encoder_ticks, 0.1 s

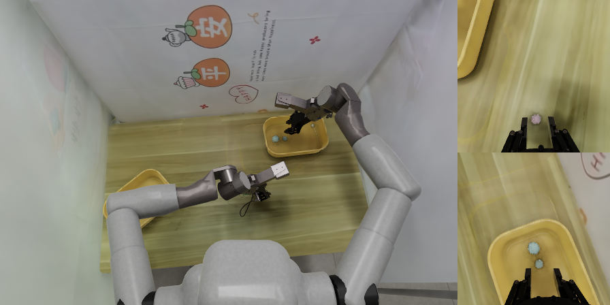R joints 87 39 -102 -54 39 21 63, 574 -238 118, 13 39 -91, 95 -32 0, 33. L joints -68 17 92 -98 -77 55 11, 353 -128 59, 12 -48 -87, -97 -26 1, 30. Camera 43 16 1201, 38 -2 -92, -8 -100 -2
3040,2495,891,1435,2486,2288,2766,33,1276,2239,3095,938,1170,2671,2175,30

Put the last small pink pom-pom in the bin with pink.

3040,2495,891,1435,2486,2288,2766,33,1267,2235,3104,940,1163,2667,2182,31
